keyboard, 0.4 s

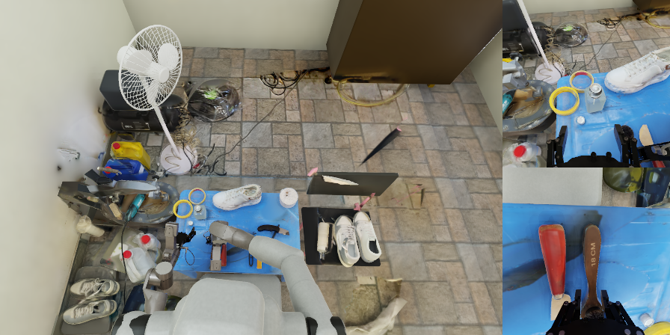R -166 1372 263, -19 98 1, -98 -19 3, 29. L -285 1216 299, 12 58 81, 99 -1 -14, 70. Camera 1410, 1 89 45, 100 -1 0

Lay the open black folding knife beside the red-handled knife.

R> d1 r13 k2 e10
